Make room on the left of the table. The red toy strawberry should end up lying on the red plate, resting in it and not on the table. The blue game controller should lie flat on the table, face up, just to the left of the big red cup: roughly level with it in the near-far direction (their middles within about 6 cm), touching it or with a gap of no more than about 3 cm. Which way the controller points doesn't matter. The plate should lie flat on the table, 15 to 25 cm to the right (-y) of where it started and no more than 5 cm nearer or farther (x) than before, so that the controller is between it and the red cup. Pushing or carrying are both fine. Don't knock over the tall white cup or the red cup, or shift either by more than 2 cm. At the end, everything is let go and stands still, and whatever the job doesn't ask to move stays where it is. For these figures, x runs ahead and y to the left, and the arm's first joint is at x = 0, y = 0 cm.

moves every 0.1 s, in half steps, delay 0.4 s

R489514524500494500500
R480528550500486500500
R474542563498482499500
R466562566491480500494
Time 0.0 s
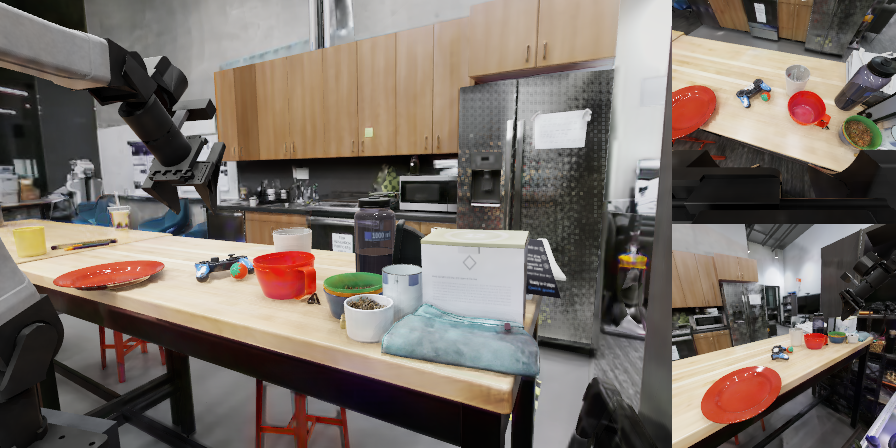C508 R438520427520569570596500472073

R463564567491478500494
R463562562490478502500
R464562565491478500500
R463556569493476501500
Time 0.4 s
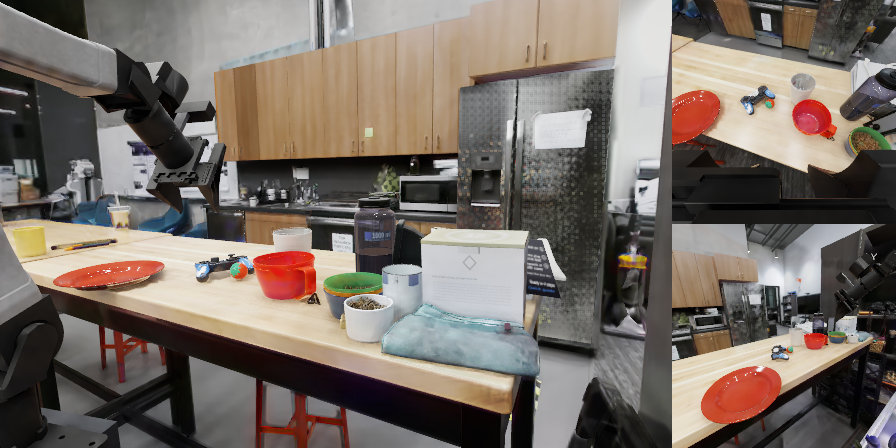C508 R435522438516565574598499479067

R463554567496476500500
R463556567494476499500
R461558568494476499500
R461558568494476499500
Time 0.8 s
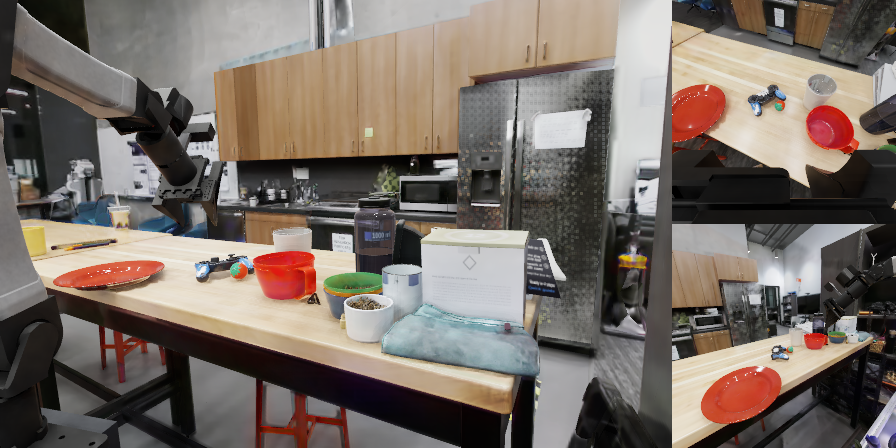C508 R431529447510566574599498488066

R460560565493476501496
R461562568493474501500
R462560566494476499500
R460562565494474499500
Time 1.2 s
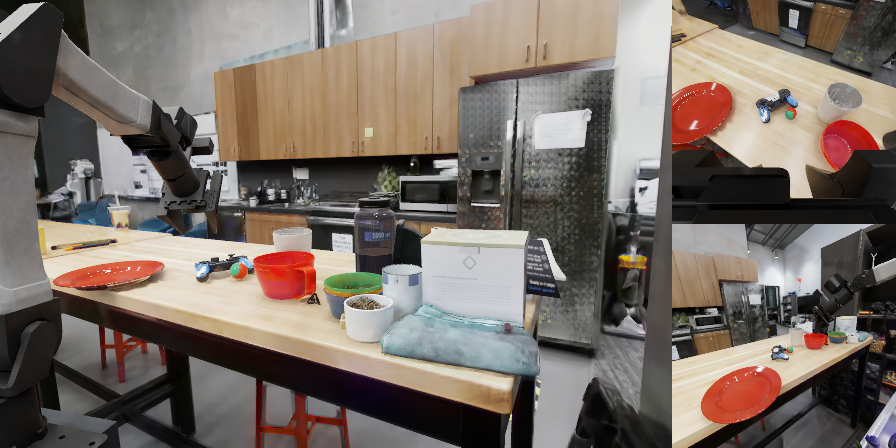C508 R426535459503566575600498499066

R460562565494474499500
R461560562496476500500
R469552541496482500500
R471550531493484501500
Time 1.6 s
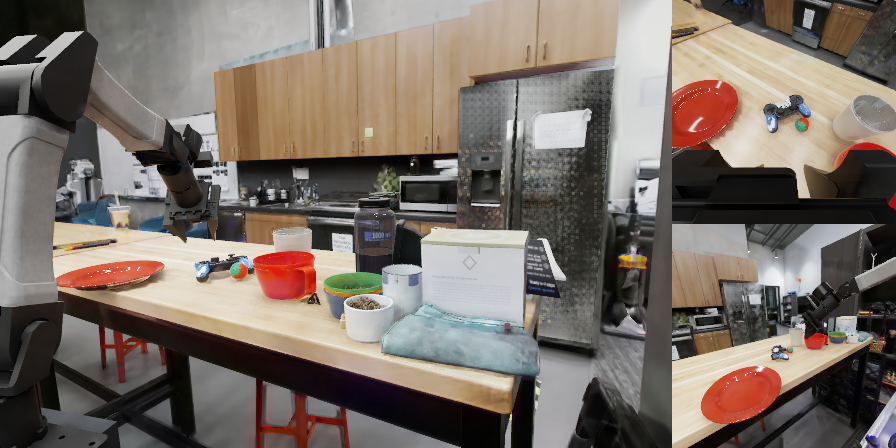C508 R422541471495566575600497509061

R474546530493486501500
R475546531494486499500
R477550522493486501500
R477550516491488500500
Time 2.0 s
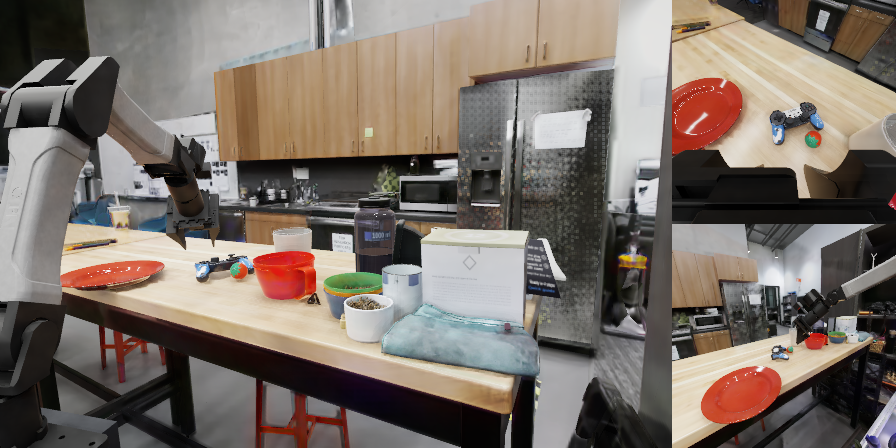C508 R418546479489566575598497518061

R479548513491490500500
R479544513491490500500
R480546511491490500500
R481548509490490502500
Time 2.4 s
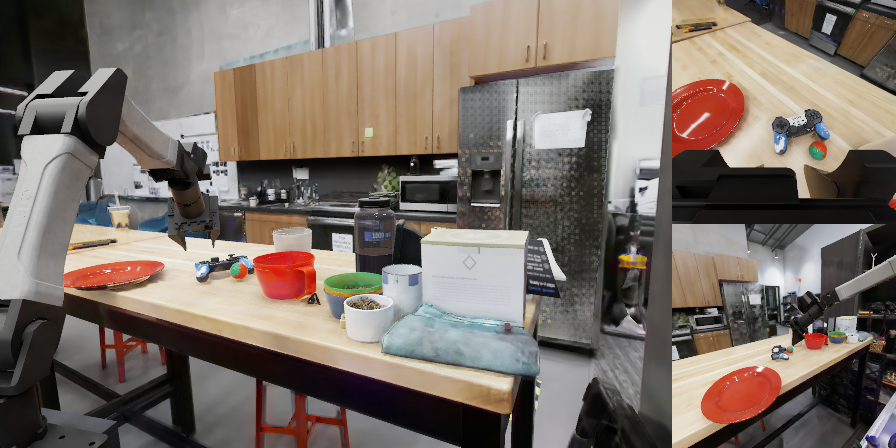C508 R417548484486565575597496522061

R482550505490492502500
R485548500488492501500
R486544496488494501500
R486540496491494500500
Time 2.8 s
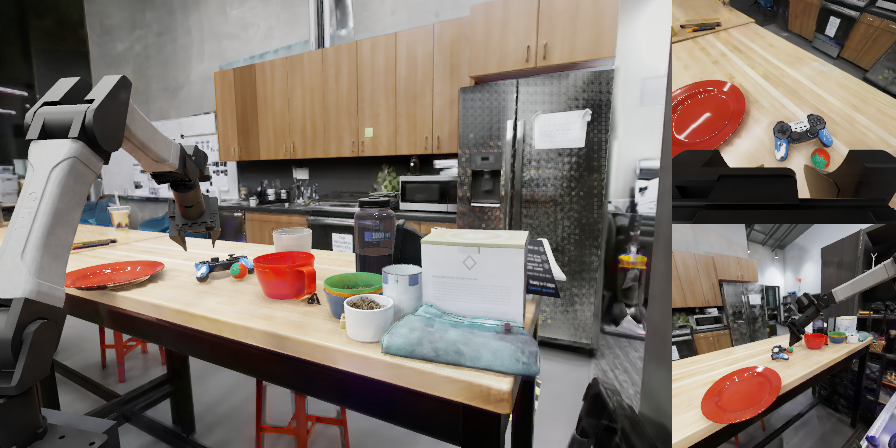C508 R416548487484564575597495525061

R487540494491496500500
R485542493490496502500
R485542493490496502500
R488538492490496502500
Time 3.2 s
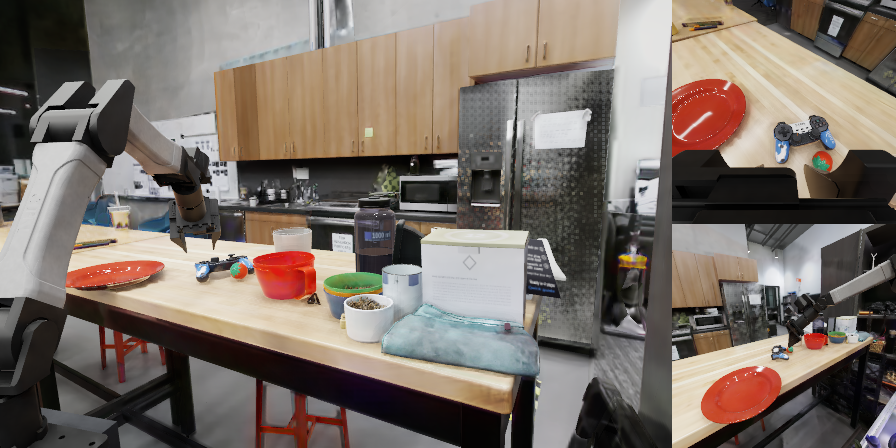C508 R415549488483564575596496526061

R494526495493498501500
R498510495
hold
hold
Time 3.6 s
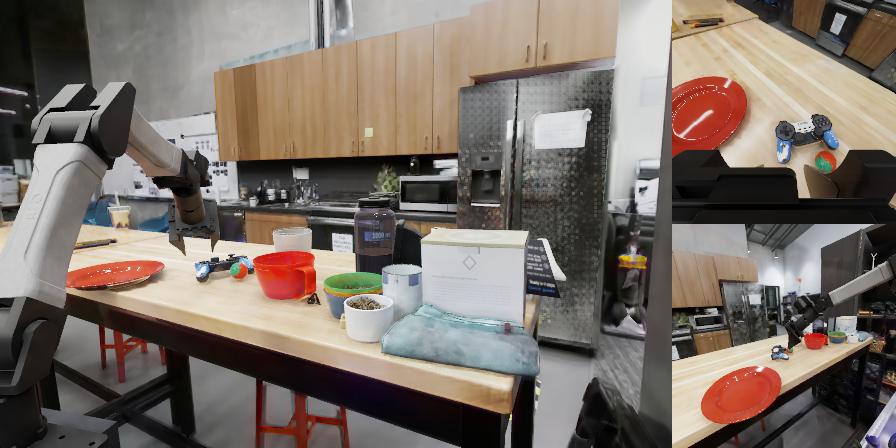C508 R414553488481566572596497528061

hold
R500522515496500500500
R498538530494500499500
R498544534494500499500
R497546525491500500500
R499534522494500499500
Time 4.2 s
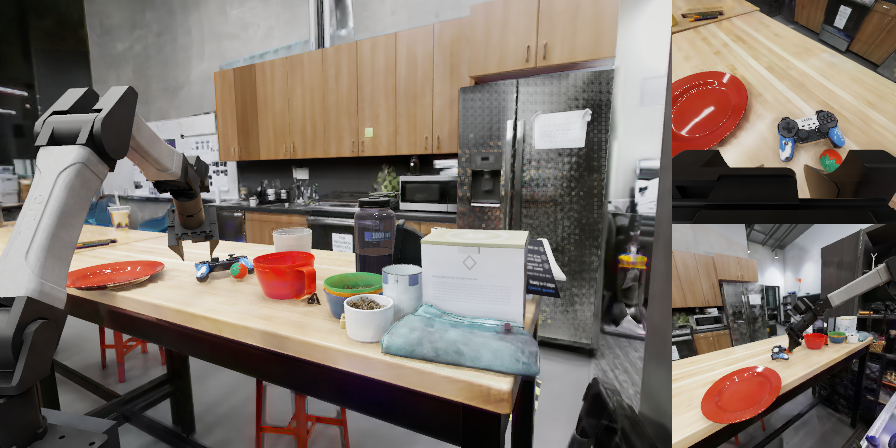C508 R414555489481568571596498528061

R501522522
R502512516500502500500
R501512512498502499500
R502514510
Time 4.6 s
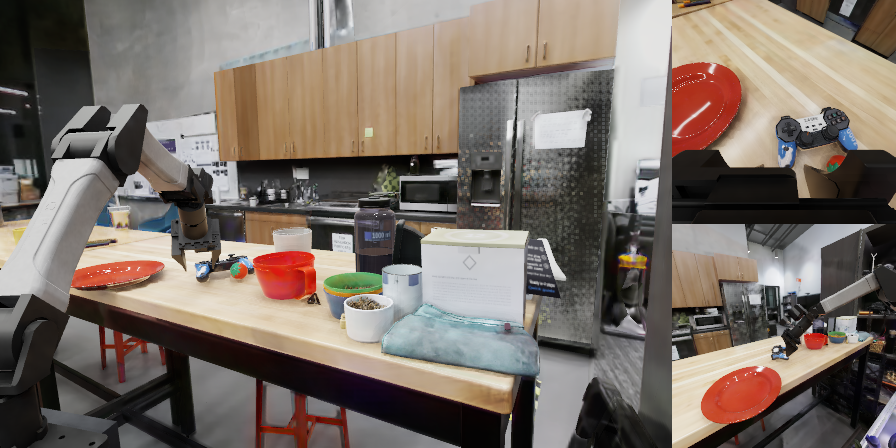C508 R413563492480572567596500529061

R502516510498500499500
R503518508496502500500
R503518508
R503516508
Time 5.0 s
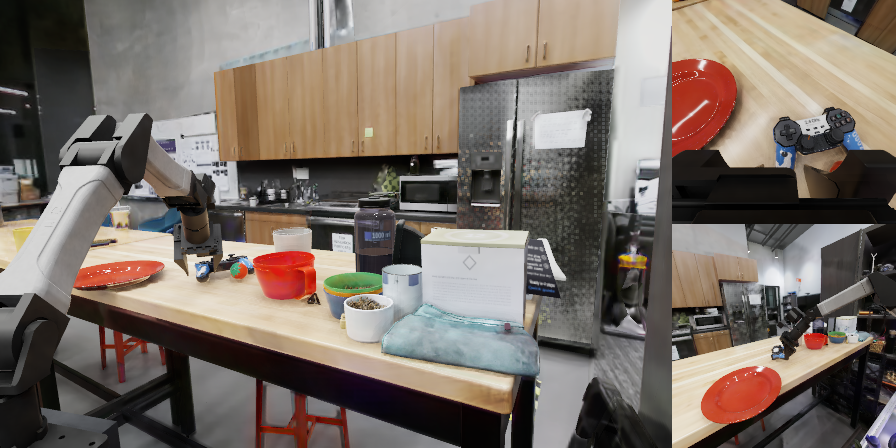C508 R413565493480573566596500529061

R503510508
R503504508
R503500508
R503496508
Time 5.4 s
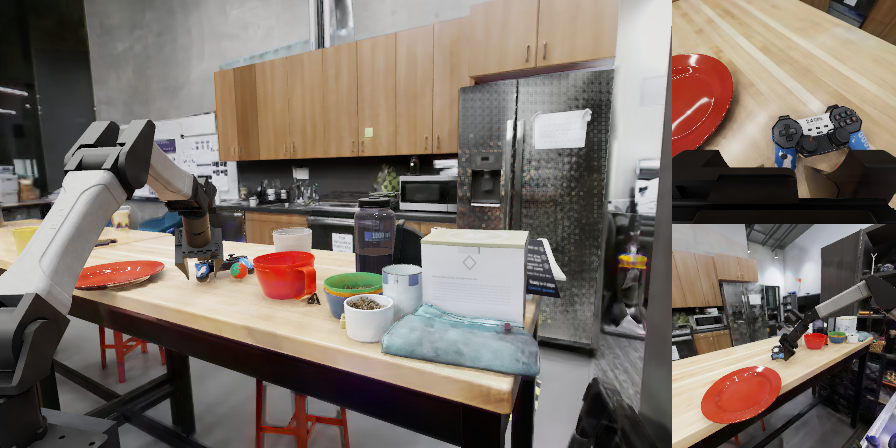C508 R413569494480574564596501529061

R503498508
R503496508
R503498508
R502498505
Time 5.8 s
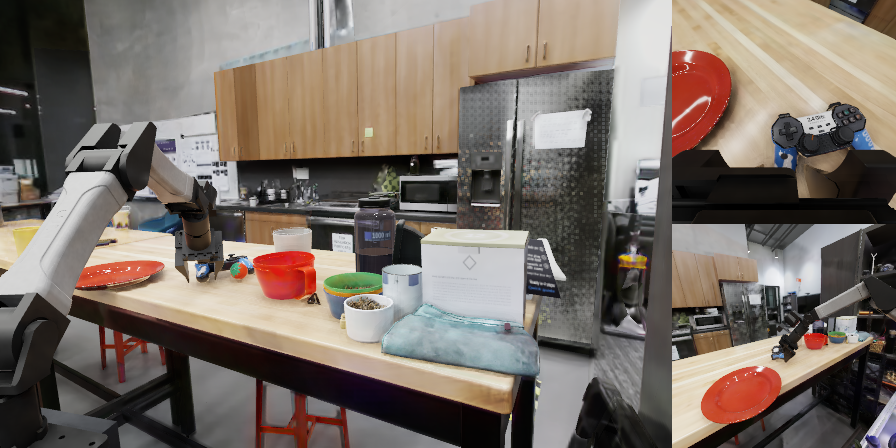C508 R413570494480575564596501529061

R503500503
hold
hold
R502500501498500499460
R502500501498500499460
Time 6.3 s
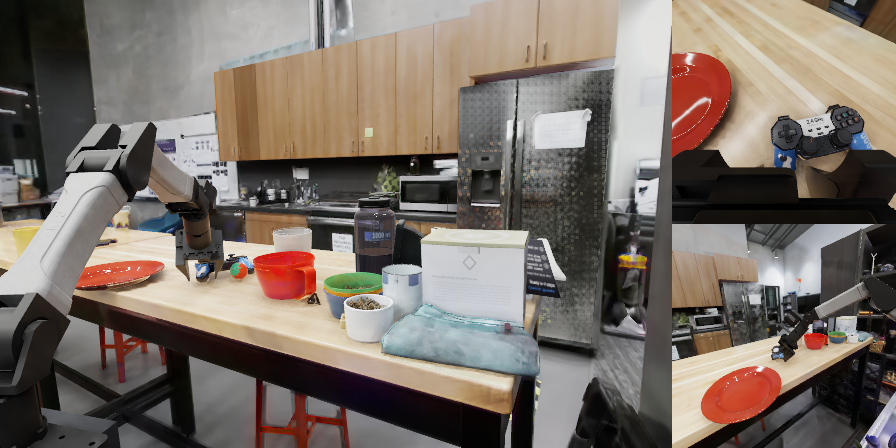C508 R413569494480574564596501529061

R501500498498500499467
R502502496498500499484
R502502496498500499485
R500502496498500499485
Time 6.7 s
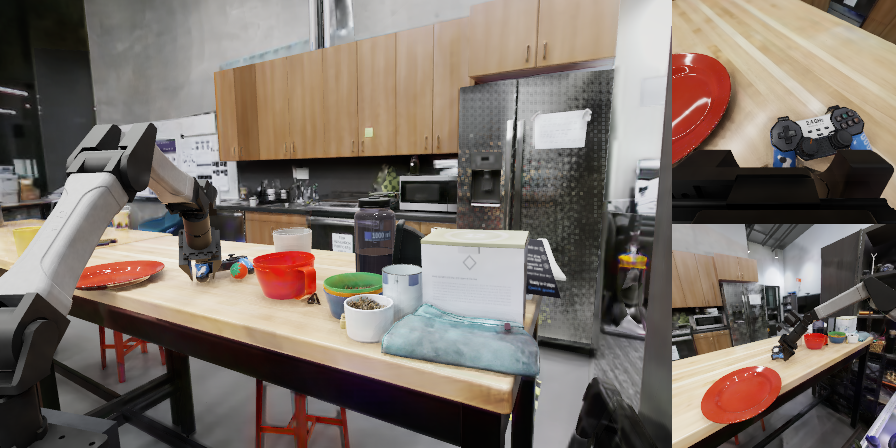C508 R413569495480573565596501529031

R501456498507500499490
R501410503516500498490
R501366507525500498490
R500324511533500499490
R501334513533500499490
R500362511529500500490
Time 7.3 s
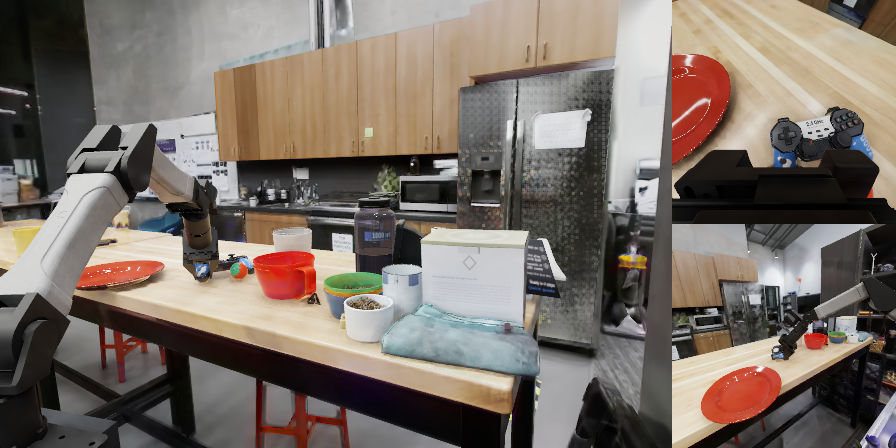C508 R413569495480574565596501529031

R499402508521500498490
R500430504515500500490
R500436504515500500490
R498436505515498500490
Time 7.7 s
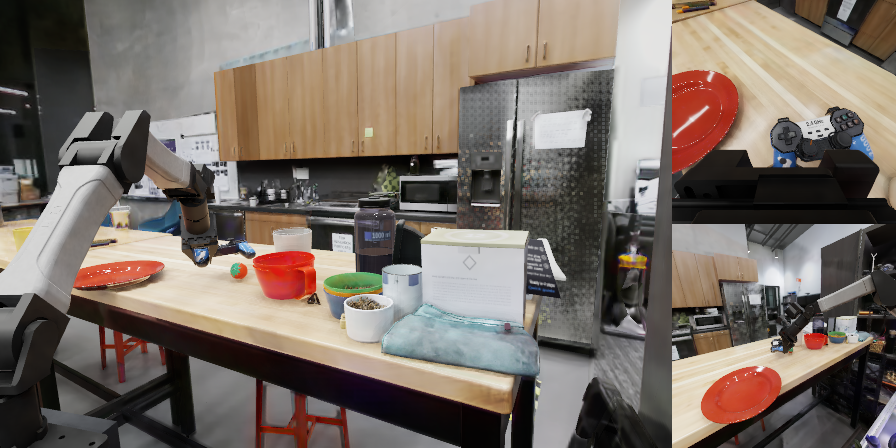C508 R413556496481569570596498528031

R500438504513500499490
R500446504513500499490
R498464504509500500490
R498492499
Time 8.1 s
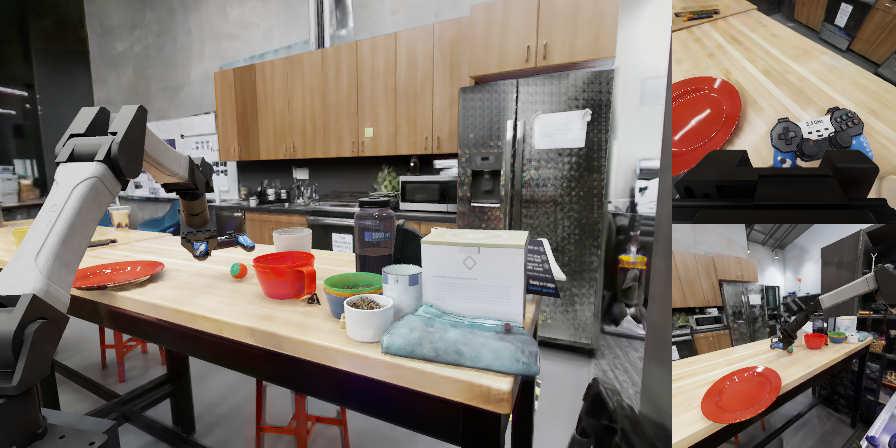C508 R413554496481568571596498528031

R500516496
R500524496494500499490
R500524496494500499490
R500524496
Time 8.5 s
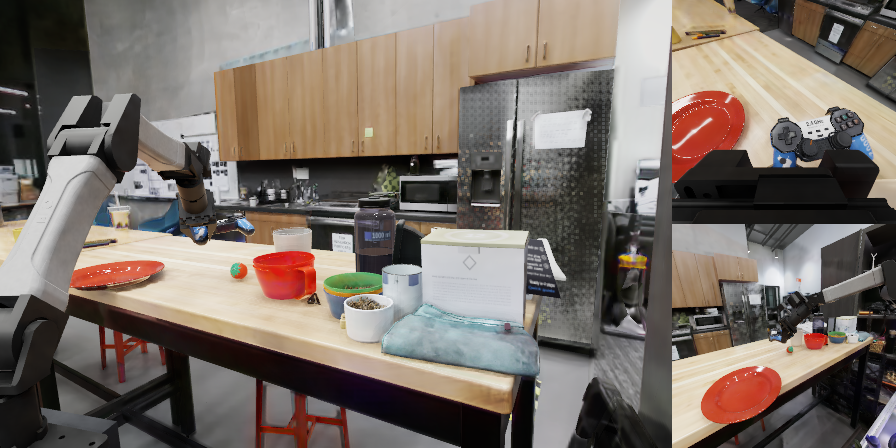C508 R413544497481562576596495528031

R500524496
R499522497
R499518497
R500514500
R500514500
R497514501
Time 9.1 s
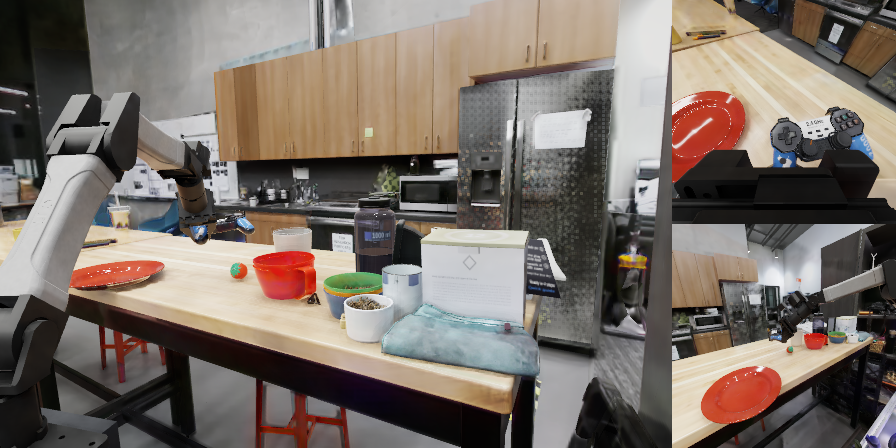C508 R413545497481563576596495528031

R499512502
R499512502
R499508502
hold
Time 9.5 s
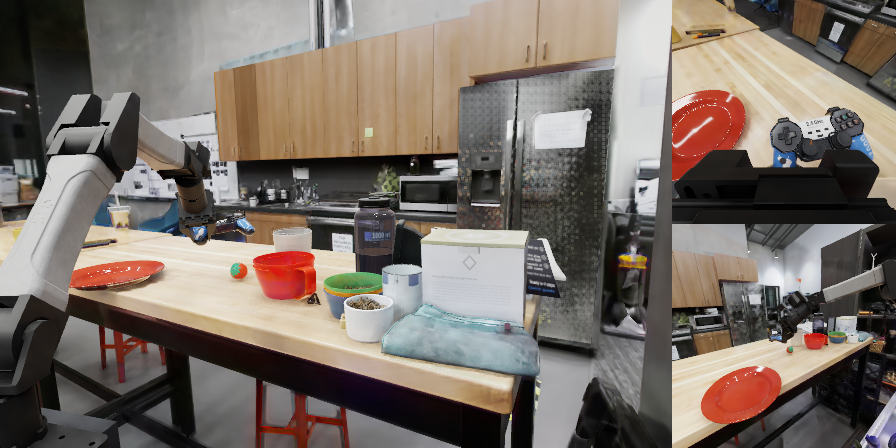C508 R413545497481563575596495528031

R499496502
R499494502
R499494502
R499494502
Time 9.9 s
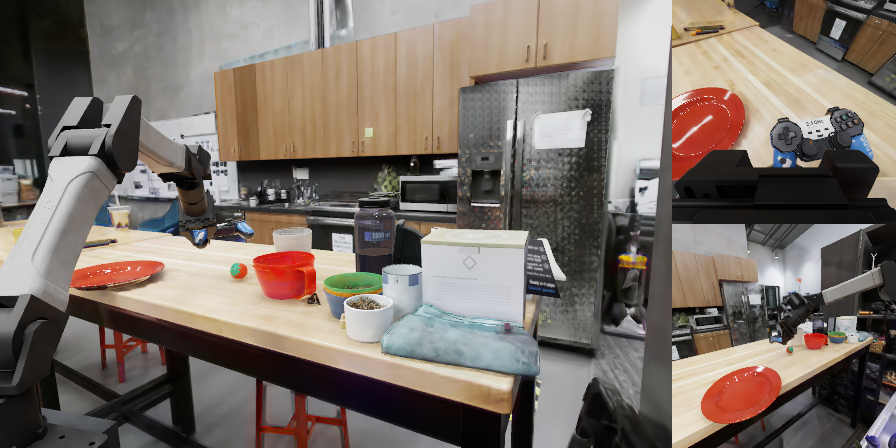C508 R413547497481564574596496528031

R500494500
R504500471500494500490
R506504442501488498490
R510504415499484497490
R505470439505486498490
R514440449516484498490
R522434446519484497490
R525448424514482498490
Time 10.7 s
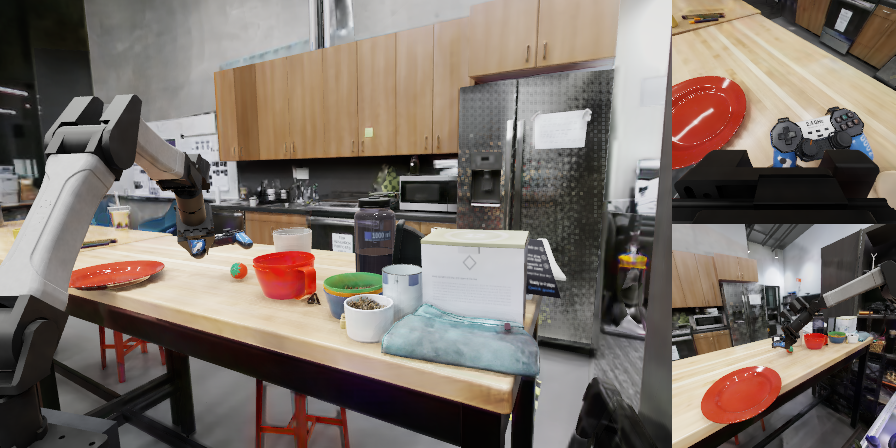C508 R412557488479570568595498532031

R522458446512486497490
R518470445511484496490
R518476436511482496490
R521480419510480498490
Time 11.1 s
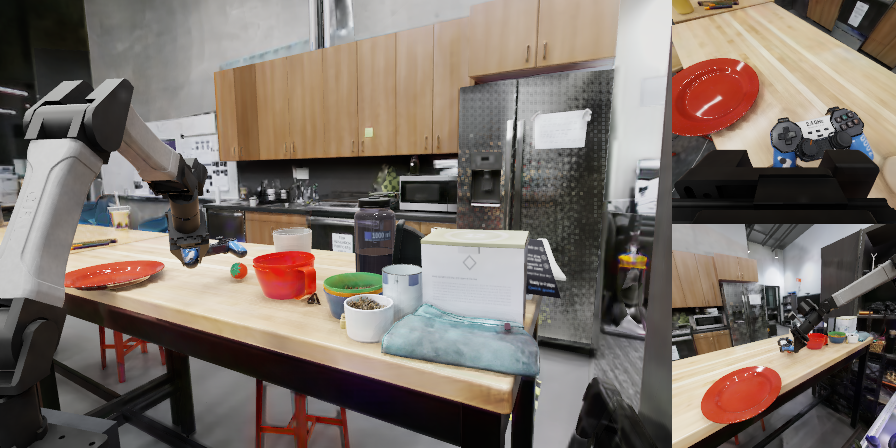C508 R413555476474569567592497539031

R520472445512484499490
R522476451512484499490
R523484444512482499490
R522488442510482498490
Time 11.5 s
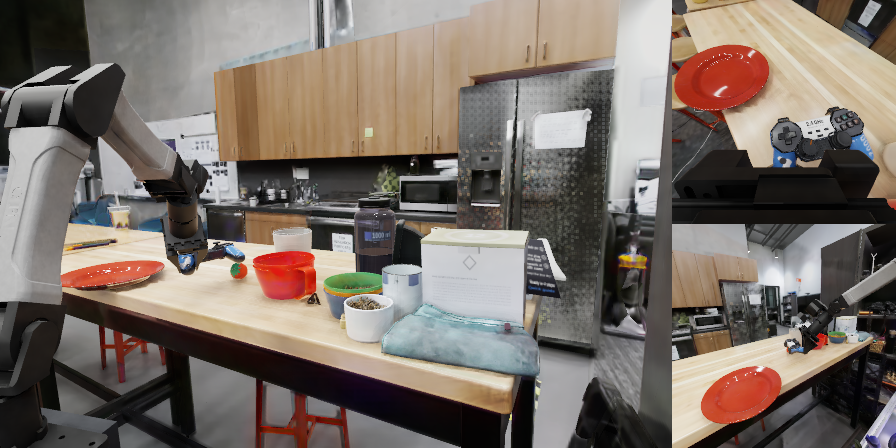C508 R415558466471571564589497545031

R529502460506486501490
R531508481504490502490
R529512489503492503490
R526520490498494505490
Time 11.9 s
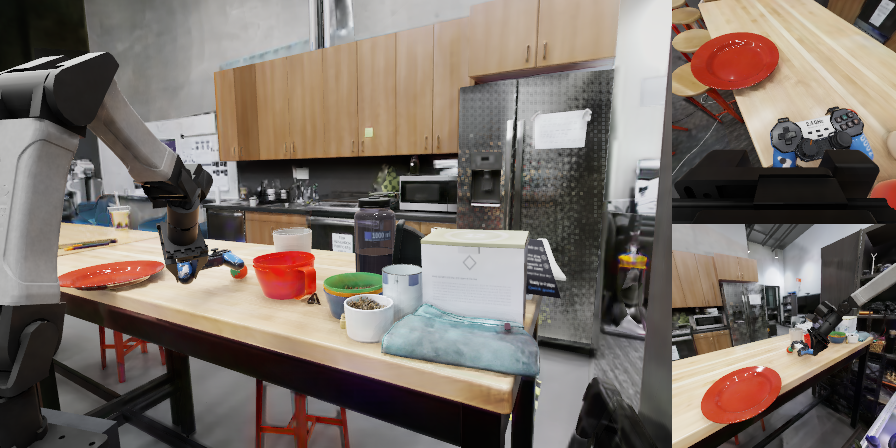C508 R418560456467572561587497550031

R523528488495494506490
R521528492495496506490
R518512499500496504490
R517502501500496504490
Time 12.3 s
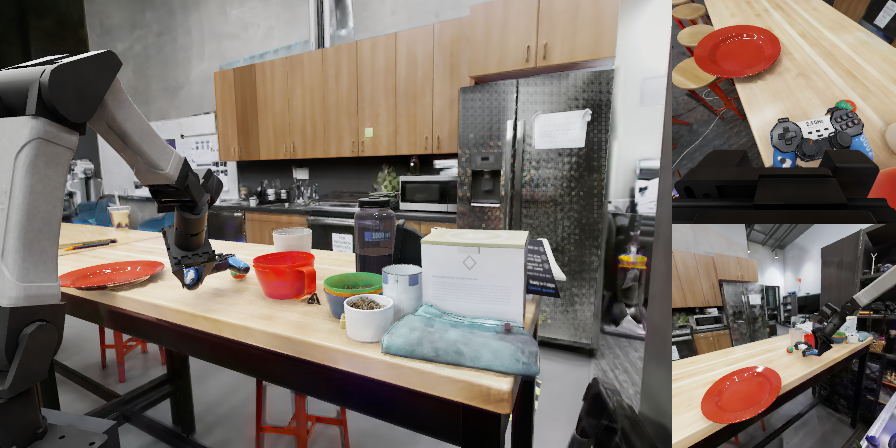C508 R422562454465571561585496552031

R517500501
R522500505
R524496511505498502490
R523496508
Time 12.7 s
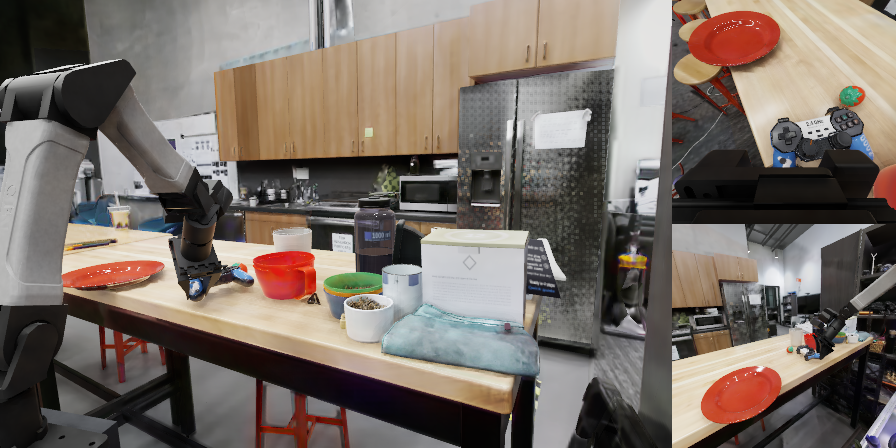C508 R424567452464574557585501553031

R520496509
R516494507
R516494509
R514494508
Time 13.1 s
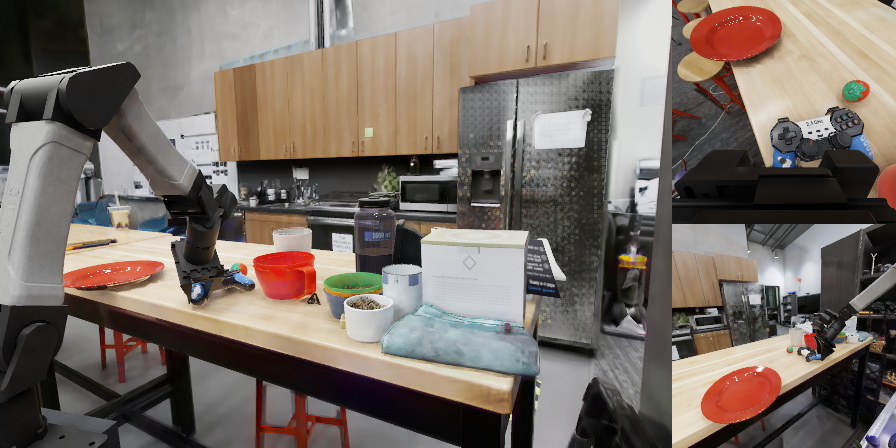C508 R425569451462574556584502554031

R514494508
R514494508
R512494508
R506494505
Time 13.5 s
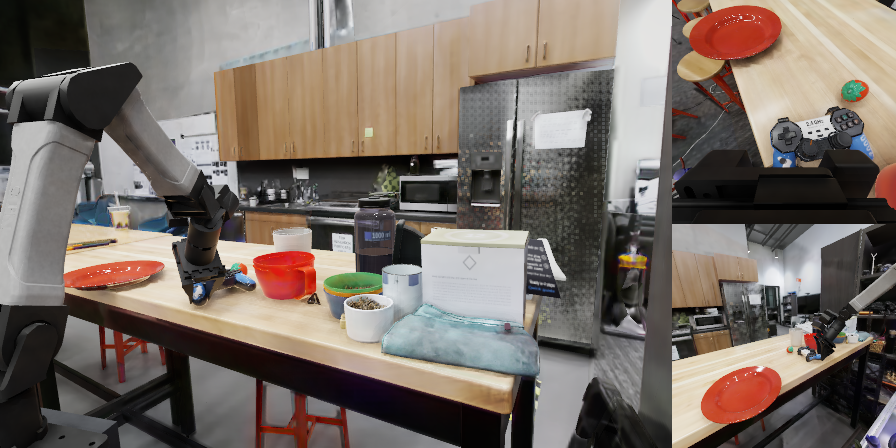C508 R426569451462574556584501555031

R500494504
R498494504
R498494504
R498494504
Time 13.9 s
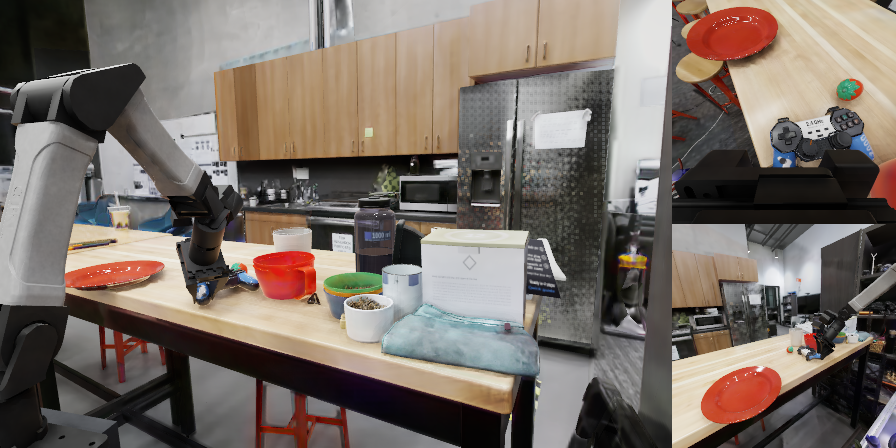C508 R428569452462573557584502554031

R499496502
hold
hold
hold
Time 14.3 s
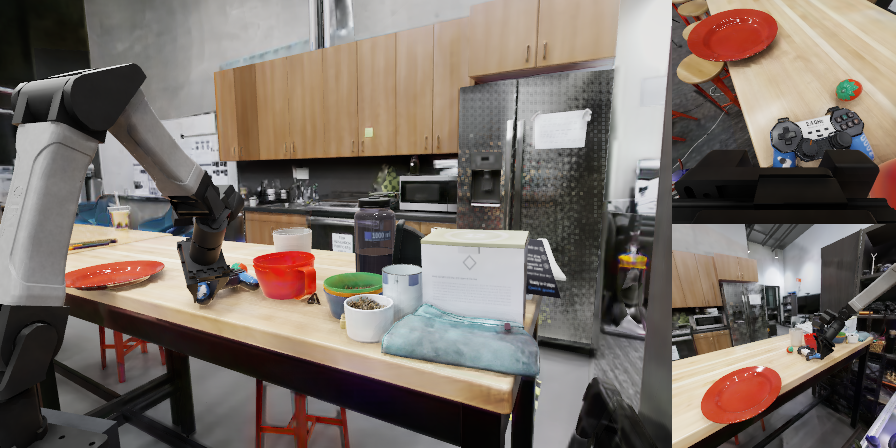C508 R427568452462573557584502554031

R500498500500500500520
R500498500499500502520
R500498500499500502517
R500504496
R500508491
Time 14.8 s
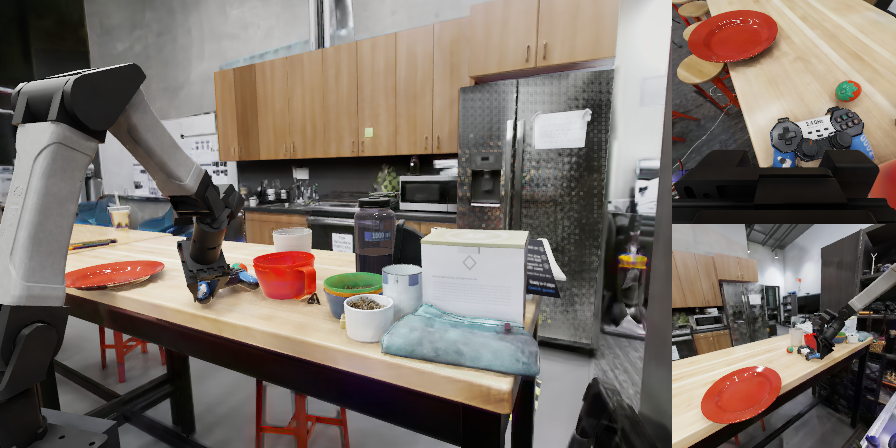C508 R427568452462573557584502554033

R501508492
R501508492
R501508494
R501462494509502495500
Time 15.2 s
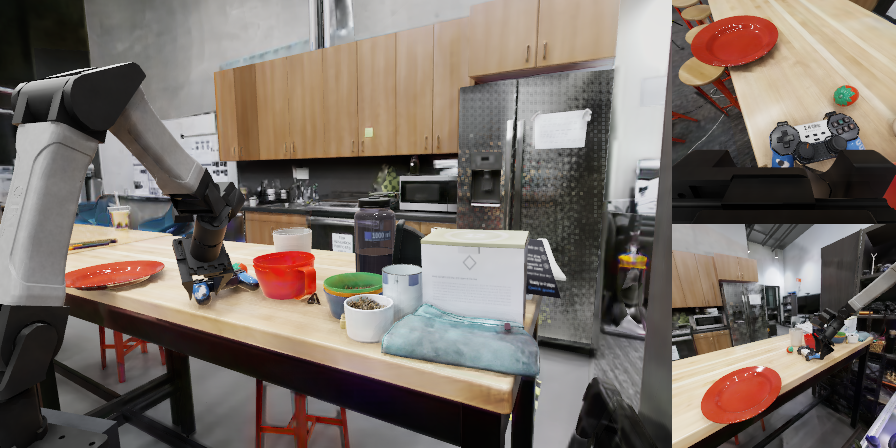C508 R427567453461572558584502555051

R499416493521502492500
R503382508529508489505
R505366528534516489505
R509416554522528495514
R511462573510538502511
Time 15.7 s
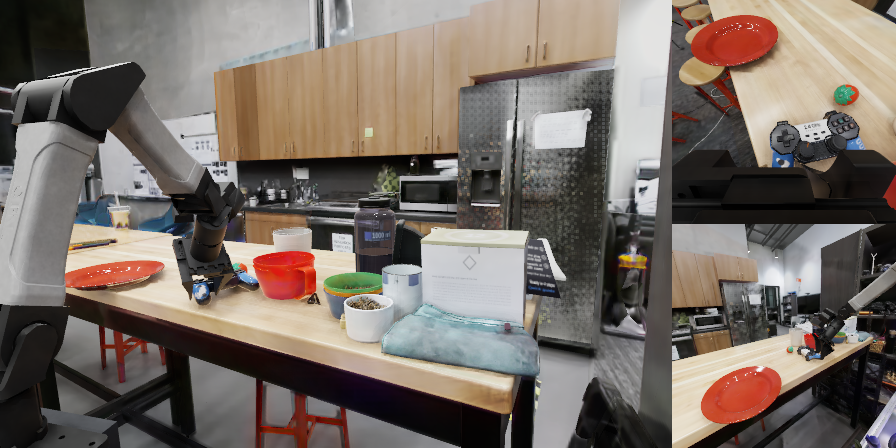C508 R427565453462571559584500555051

R506484566502532505505
R504508570496534509505
R508518576496538509505
R506514570497534507505
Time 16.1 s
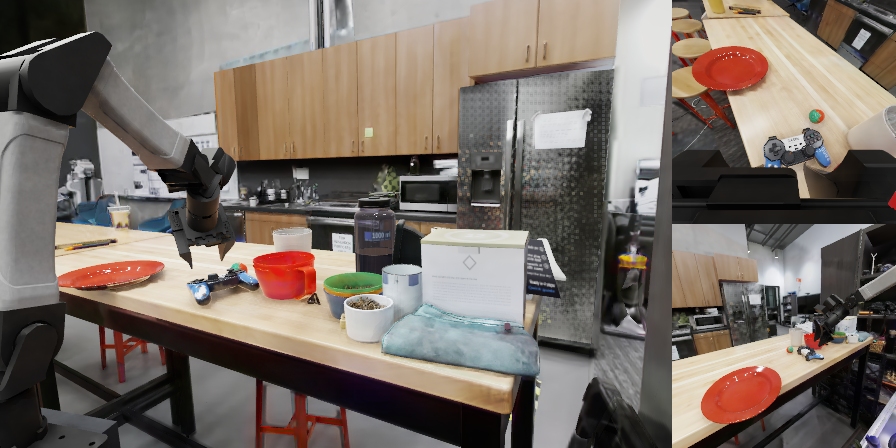C508 R430548461473562574590488543067

R504512570497536507500
R506508570499536508500
R504508570499534508500
R498508548499526506500
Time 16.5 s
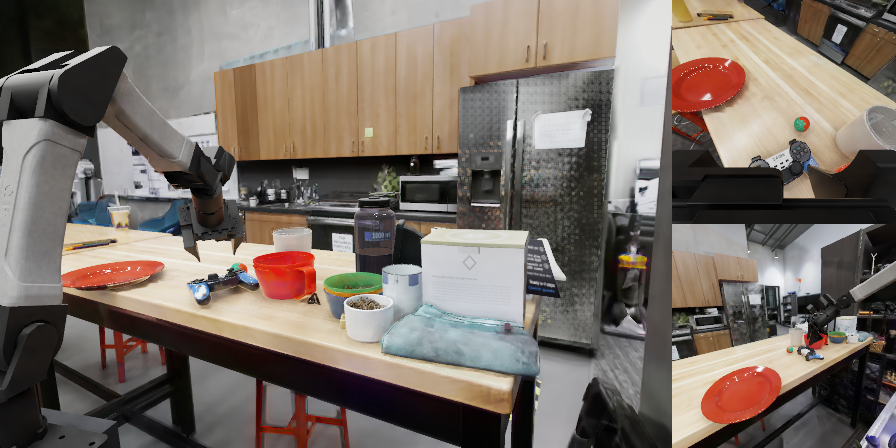C508 R432551471483563576596492528071

R497508540499522506500
R495506540500518504500
R495506541500518504500
R492510533498516504500
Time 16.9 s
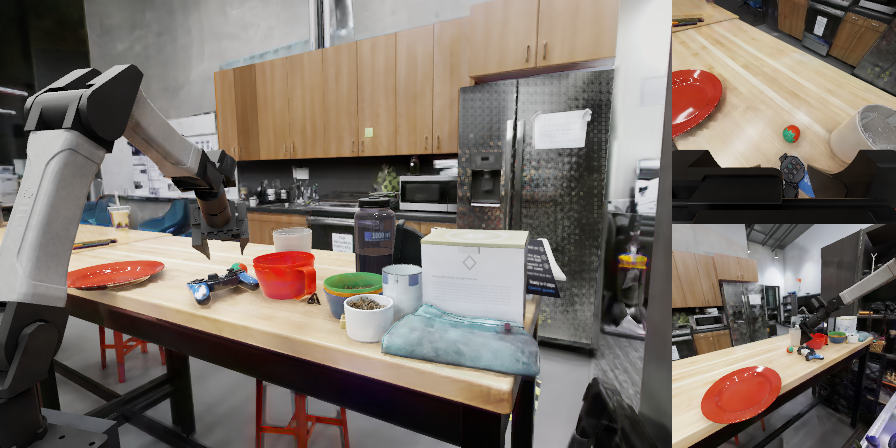C508 R434552480492563577599495515071

R490510528498514504500
R490510526498512504500
R489508526498510504500
R489508526498510504500
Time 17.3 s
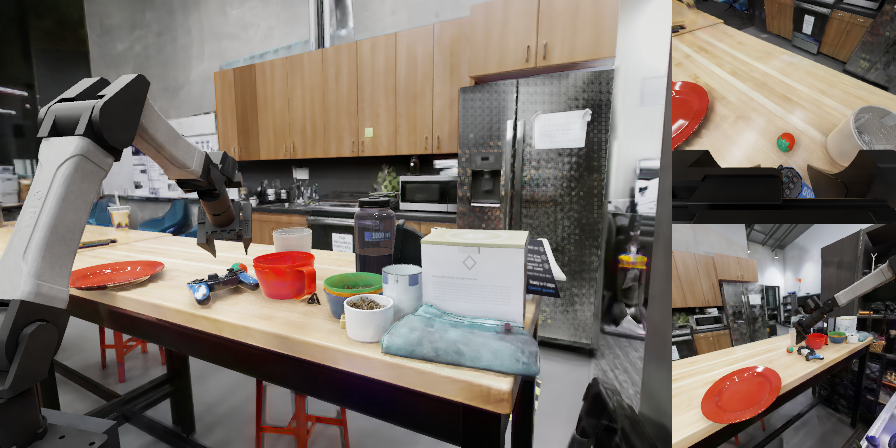C508 R436552485497563578600497507071

R487508525499508502500
R486508518499506502500
R485508513
R484508511
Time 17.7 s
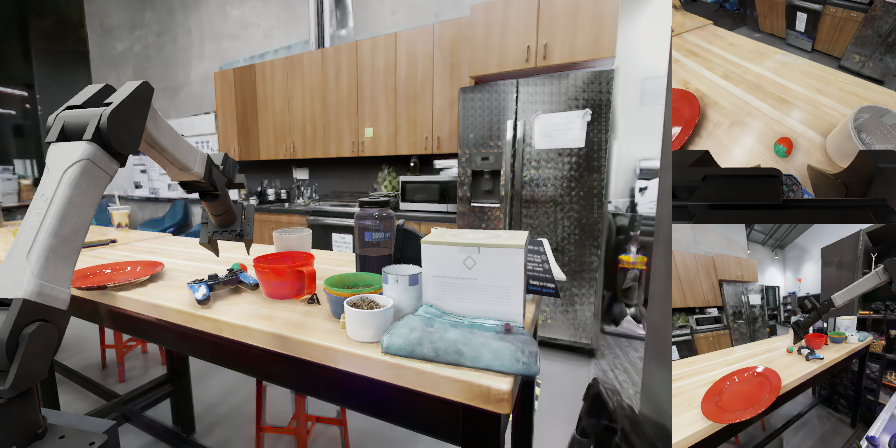C508 R436553487500564577600498501071

R484506511
R484506511
R484508511
R486506507
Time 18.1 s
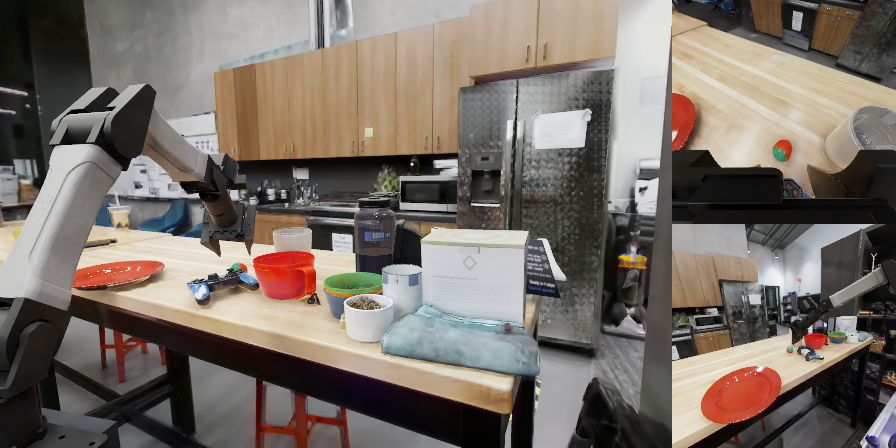C508 R437553489502564577600499499071

R490506502
hold
hold
hold
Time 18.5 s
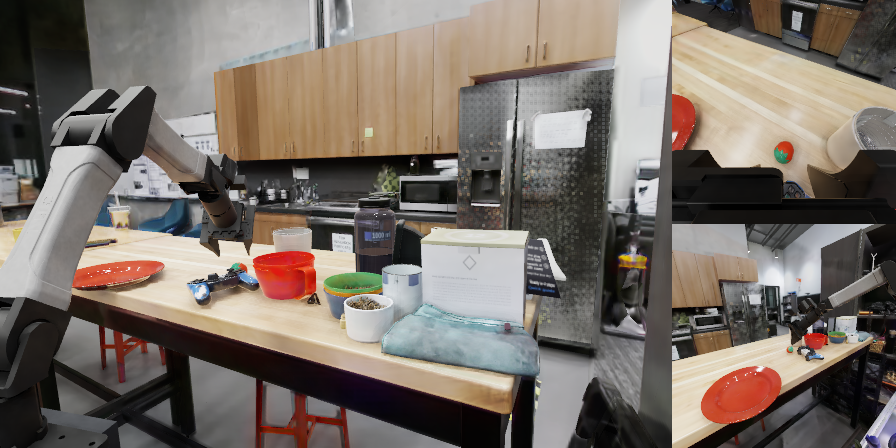C508 R435554490501564577600499499071

R504522520496500500500
R506542536493500501500
R506550536491500500500
R502554525490500502500
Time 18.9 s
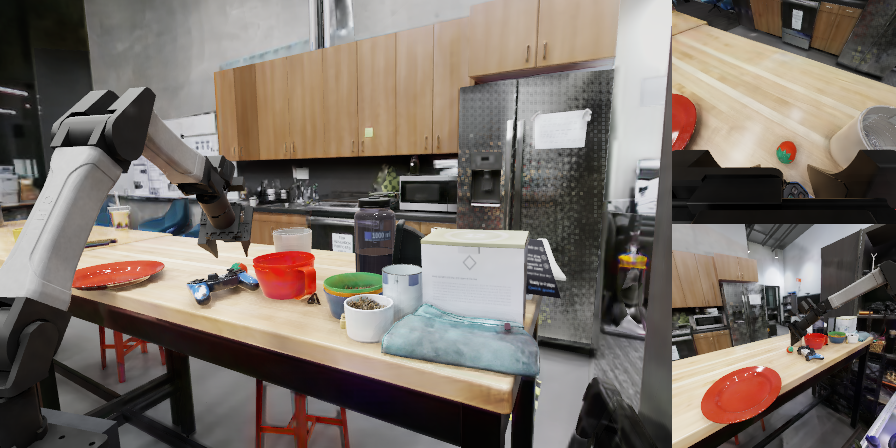C508 R434554490502564577600499499071

R502540521493500501500
R501526522496498500500
R502516516
R500516511497498501500
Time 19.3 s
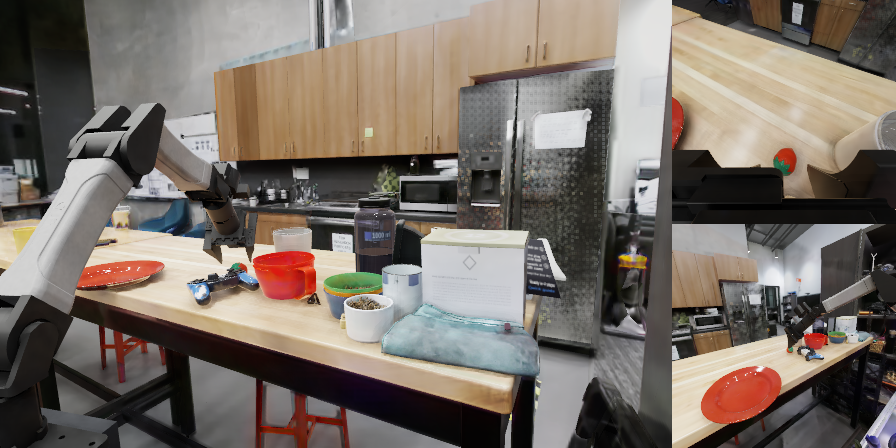C508 R436562495501568573600500498071

R499518506
R500520504496498500500
R498522504
R498520504496498500500
